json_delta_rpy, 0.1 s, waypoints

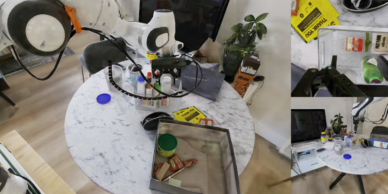R 741 -163 178, 2 -14 -99, -51 85 -13, 70. Camera 130 -475 736, 58 42 -70, 60 -80 0

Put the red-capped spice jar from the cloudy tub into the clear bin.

{"done": true}
